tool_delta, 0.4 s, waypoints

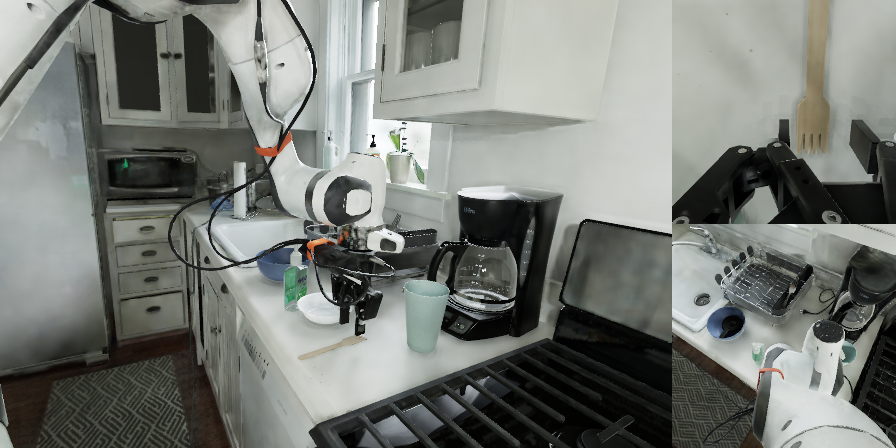R 46 369 709, -3 100 -1, -57 -1 82, 49. Camera 408, 1 22 98, 100 -4 0

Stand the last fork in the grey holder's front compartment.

R488499528500497500500
